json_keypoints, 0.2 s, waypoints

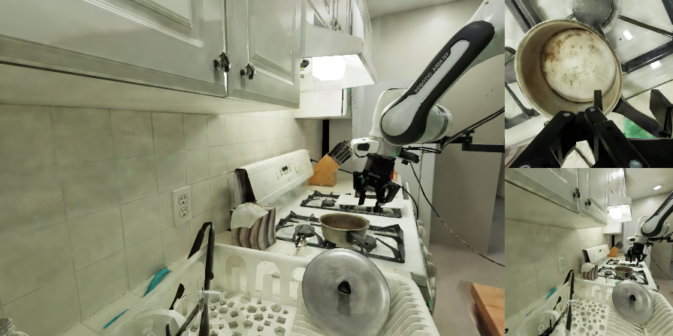R 396 -281 153, 15 -9 -98, -84 51 -18, 51. Camera 362 529 401, 47 -87 -17, -88 -48 -2
{"arm": {"points": [377.9, -271.0, 271.6, 426.0, -299.1, 159.6, 366.5, -263.4, 147.3]}}

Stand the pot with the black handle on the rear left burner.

{"arm": {"points": [384.1, -271.0, 233.4, 432.1, -298.6, 121.3, 372.4, -263.8, 109.1]}}
